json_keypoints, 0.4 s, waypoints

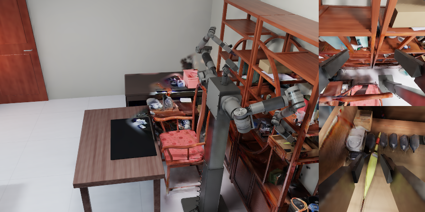R 515 -267 52, 66 11 -75, 17 -98 0, 27. L 259 489 551, 78 -4 -62, -2 -100 3, 80. Camera -816 -1905 1428, 13 86 -50, 99 -15 0
{"right": {"points": [436.4, -280.4, 141.5, 511.0, -243.3, 51.9, 519.3, -290.0, 52.0]}, "left": {"points": [164.7, 493.1, 625.9, 257.5, 438.7, 552.9, 259.9, 538.5, 550.0]}}

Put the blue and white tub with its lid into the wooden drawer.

{"right": {"points": [432.8, -281.1, 152.4, 507.1, -242.2, 62.9, 515.9, -291.9, 62.9]}, "left": {"points": [164.7, 493.1, 625.9, 257.4, 438.6, 552.9, 259.8, 538.4, 549.9]}}
